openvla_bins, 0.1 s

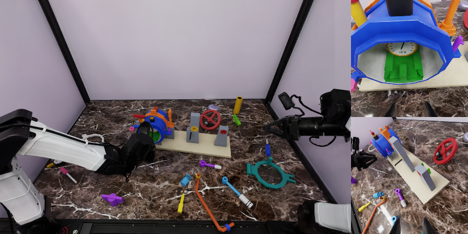R 320 36 592, -74 7 67, 66 -14 74, 24. L -109 117 718, 20 -16 97, 98 12 -18, 33. Camera 634, -2 -76 -65

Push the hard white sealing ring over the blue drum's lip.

128 128 128 128 128 128 64 128 129 127 128 129 128 89
